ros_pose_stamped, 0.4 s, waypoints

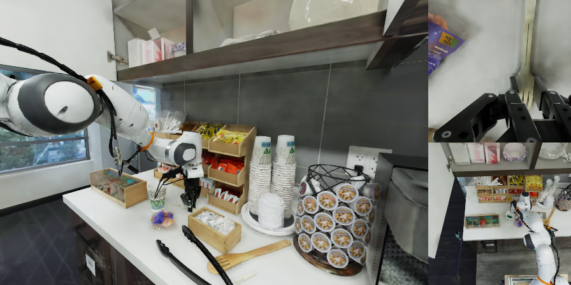R 748 95 13, -1 -1 -100, 99 17 -1, 23. Camera 222 -412 435, 79 59 -16, 60 -80 2
pose: {position: {x: 0.7479, y: 0.0946, z: 0.0129}, orientation: {x: -0.644, y: -0.765, z: 0.005, w: 0.002}}
gripper: {position: 0.0229}

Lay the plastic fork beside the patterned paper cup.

pose: {position: {x: 0.7499, y: 0.0950, z: 0.0121}, orientation: {x: -0.652, y: -0.758, z: 0.001, w: 0.000}}
gripper: {position: 0.0003}
